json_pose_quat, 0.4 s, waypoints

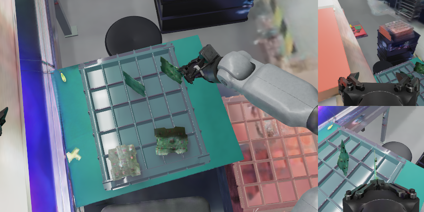R 643 -126 146, 42 43 -80, 72 -69 1, 4. L 414 333 532, 78 -22 -59, -27 -96 0, 89. Camera 124 -6 1216, 35 -3 -94, -10 -100 0
{"right": {"position": [0.643, -0.126, 0.146], "rotation": [0.119, -0.872, -0.373, -0.292], "gripper": 0.004}, "left": {"position": [0.414, 0.333, 0.532], "rotation": [0.061, 0.884, -0.123, 0.447], "gripper": 0.089}}

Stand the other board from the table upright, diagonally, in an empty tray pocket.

{"right": {"position": [0.644, -0.124, 0.141], "rotation": [0.121, -0.872, -0.373, -0.293], "gripper": 0.000}}
